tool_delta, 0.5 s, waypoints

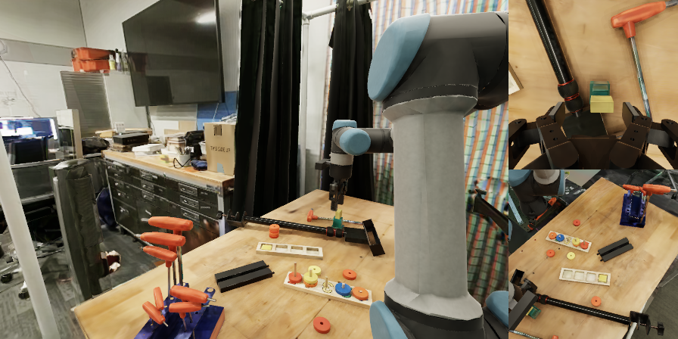R 298 350 853, -3 100 0, 58 1 82, 68. Camera 465, 0 24 97, 100 2 0

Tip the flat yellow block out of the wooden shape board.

R560342513512554464501
